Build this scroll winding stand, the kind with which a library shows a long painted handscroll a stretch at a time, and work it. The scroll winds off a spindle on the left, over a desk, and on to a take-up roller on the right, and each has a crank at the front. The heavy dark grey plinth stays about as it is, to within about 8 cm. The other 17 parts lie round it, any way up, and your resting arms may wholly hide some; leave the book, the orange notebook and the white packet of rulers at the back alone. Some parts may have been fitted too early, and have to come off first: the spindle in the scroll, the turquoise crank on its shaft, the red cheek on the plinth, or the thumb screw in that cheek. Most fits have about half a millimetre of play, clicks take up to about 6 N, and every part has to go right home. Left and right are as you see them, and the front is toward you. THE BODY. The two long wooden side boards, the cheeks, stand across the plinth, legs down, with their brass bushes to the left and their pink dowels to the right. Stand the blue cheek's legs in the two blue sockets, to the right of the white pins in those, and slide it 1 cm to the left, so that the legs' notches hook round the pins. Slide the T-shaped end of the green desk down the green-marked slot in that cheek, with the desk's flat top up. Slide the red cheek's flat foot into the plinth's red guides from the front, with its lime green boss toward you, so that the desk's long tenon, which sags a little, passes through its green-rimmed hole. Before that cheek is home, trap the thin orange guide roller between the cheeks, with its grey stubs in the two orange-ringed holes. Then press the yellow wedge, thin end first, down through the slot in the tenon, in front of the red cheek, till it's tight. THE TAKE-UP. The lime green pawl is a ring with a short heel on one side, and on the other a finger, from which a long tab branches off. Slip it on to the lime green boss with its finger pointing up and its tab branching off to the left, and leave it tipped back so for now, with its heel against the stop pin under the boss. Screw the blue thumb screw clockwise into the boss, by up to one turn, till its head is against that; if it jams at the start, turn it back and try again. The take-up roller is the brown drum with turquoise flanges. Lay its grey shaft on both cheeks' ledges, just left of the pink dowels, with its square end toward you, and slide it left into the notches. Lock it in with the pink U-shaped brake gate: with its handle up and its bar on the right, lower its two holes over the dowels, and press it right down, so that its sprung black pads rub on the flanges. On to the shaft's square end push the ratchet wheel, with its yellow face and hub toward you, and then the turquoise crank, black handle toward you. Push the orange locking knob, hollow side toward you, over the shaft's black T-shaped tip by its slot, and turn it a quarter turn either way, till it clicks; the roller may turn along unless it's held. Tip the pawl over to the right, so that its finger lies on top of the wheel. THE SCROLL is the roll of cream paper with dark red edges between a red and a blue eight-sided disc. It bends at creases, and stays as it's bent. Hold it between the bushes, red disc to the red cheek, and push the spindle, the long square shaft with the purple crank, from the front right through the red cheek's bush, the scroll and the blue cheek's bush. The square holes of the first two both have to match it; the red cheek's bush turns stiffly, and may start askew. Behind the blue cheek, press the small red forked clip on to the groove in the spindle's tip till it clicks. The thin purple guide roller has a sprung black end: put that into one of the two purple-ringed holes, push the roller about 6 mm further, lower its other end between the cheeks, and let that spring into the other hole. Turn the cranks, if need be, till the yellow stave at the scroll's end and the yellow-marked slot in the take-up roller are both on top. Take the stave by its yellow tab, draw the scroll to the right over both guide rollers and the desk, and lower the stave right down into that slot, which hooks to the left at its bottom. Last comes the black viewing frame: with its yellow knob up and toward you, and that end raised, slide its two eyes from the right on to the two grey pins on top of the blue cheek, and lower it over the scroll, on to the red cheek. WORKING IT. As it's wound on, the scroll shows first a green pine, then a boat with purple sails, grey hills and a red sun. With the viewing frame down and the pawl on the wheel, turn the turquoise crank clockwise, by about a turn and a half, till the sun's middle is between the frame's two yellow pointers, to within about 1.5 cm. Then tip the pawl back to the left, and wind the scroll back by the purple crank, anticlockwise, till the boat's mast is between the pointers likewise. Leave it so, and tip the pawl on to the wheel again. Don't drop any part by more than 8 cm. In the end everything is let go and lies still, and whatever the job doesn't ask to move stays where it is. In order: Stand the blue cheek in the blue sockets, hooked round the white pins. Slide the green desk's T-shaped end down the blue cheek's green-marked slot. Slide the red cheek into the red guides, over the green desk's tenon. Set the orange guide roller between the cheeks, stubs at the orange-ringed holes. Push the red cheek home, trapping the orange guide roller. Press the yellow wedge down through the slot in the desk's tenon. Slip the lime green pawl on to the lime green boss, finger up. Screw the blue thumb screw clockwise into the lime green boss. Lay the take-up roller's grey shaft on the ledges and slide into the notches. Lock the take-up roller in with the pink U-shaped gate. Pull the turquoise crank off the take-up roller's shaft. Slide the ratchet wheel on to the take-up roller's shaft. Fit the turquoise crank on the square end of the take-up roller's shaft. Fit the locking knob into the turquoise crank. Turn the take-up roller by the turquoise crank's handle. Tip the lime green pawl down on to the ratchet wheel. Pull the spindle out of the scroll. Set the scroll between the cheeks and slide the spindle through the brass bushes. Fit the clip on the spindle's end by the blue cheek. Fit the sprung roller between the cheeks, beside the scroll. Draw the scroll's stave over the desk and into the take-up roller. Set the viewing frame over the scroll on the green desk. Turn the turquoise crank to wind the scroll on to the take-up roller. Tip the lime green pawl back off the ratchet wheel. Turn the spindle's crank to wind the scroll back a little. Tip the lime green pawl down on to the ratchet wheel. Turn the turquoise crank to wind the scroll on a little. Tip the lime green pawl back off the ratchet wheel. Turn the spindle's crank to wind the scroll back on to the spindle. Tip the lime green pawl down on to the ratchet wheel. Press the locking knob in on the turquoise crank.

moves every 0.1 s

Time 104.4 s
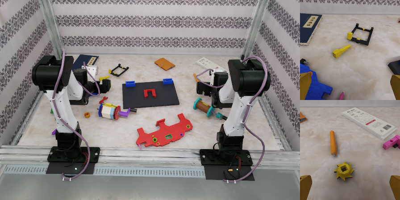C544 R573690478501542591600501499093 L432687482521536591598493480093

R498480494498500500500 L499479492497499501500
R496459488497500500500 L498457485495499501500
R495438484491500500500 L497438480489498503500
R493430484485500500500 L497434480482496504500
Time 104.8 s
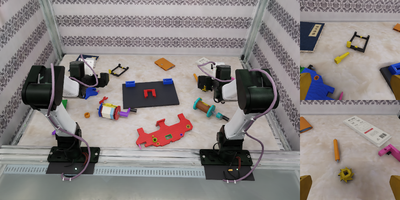C544 R572674477500541591600501499093 L432671479520536591598494481093

R494443478474500500500 L497450476472495506500
R495462467465501500500 L495469467463494507500
R496473460461502500500 L493478461459493507500
R496470456461502500500 L491474457460492507500
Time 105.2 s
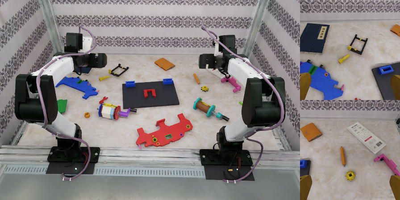C544 R569650474498558582600501501093 L432649476514556582599495486093

R496466456462502500500 L492469457461493507500
R497466456462502499500 L491470456461492507500
R497465454462502499500 L491469454461492507500
R497463452463502499500 L491467452461492508500
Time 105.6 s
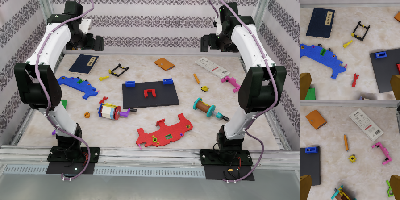C544 R567632470498577564600502501093 L431632471507577563600497493093

R499481457471502499500 L492483457470493506500
R501501462478502499500 L492501462477495504500
R502516466482502499500 L492516466483496503500
R502511477488502499500 L495510478489497502500
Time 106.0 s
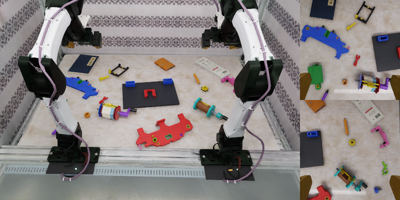C544 R567628462499587549600501501093 L430628463502588548600500496093

R501505486493502499500 L496504488494497502500
R501502491496502500500 L497502492496498501500
R501499494 L498500495
R501498498 L500499498
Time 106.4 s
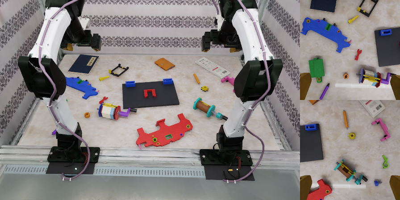C544 R567629460499589545600501500093 L430630461501590544600500498093

R501498500 L500498500
L500498501
L500498502
L501499502
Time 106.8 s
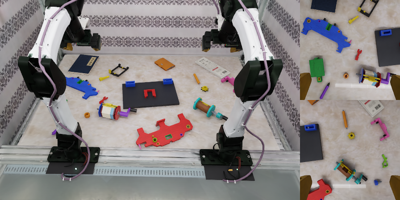C544 R567629459500589545600501499093 L430629460500590544600501498093

hold
hold
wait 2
L495512507499494499500
L490525514498488499500
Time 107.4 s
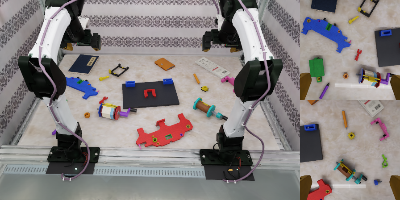C544 R567629459500590545600501499093 L429630461500590543600500500093

L487531517498485499500
L484535523498482498500
L481534527500479498500
L481531526501480498500
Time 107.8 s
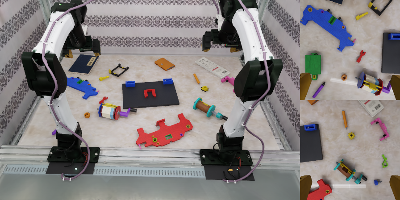C544 R567629459500590545600501499093 L426641465495593538599500515093

L481534526501480498500
L480535527501479498500
L481532525501480499500
L480535525501479499500
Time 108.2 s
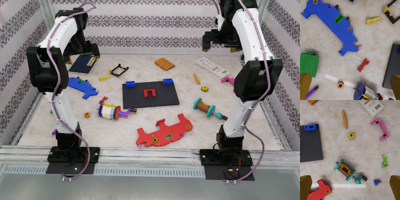C544 R567629459500590545600501499093 L422651471490594534595499532093

L479536525501479499500
L479534522500480499500
L479536523500479499500
L479538523500478499500
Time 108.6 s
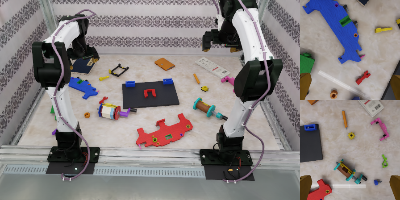C544 R567629459500589545600501499093 L418661477485594530587498549093

L480535520500480499500
L478537520499479499500
L477539520499478499500
L478536518499480499500
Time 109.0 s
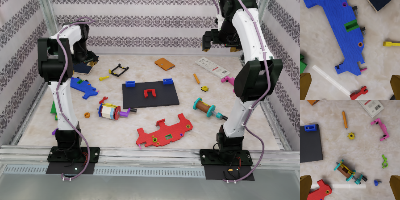C544 R567629460500589545600501499093 L414672483482596523577499564093

L478536519499479499500
L478532519500480499500
L479528520500481500500
L483517516502485500500
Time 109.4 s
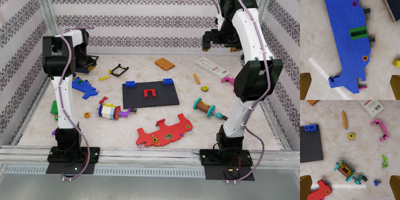C544 R567629460500589545600501499093 L410683487480597516565501576093

L484513514502487501500
L485512511502488501500
L484513511501489501500
L485515509500490500500
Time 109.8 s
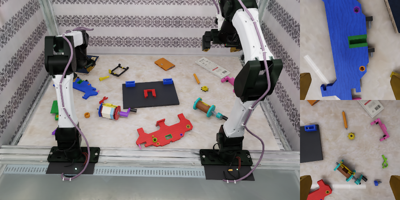C544 R567629460500589545600501499093 L408687490479597515557500582093

L486513507500491500500
L487510507500492501500
L488509506500493501500
L488509506500493501500
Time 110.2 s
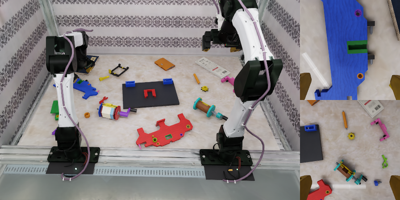C544 R567629460500589545600501499093 L407690492479597513553500585093

L487510504499493501500
L487509503499494501500
L488507501499495501500
L489505499499497501500
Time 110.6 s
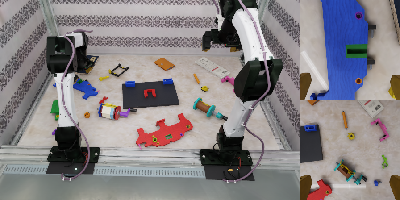C544 R567629460500589545600501499093 L406692493478597512550500587093

L490503499500497501500
L490503499
L491503499
L492503499
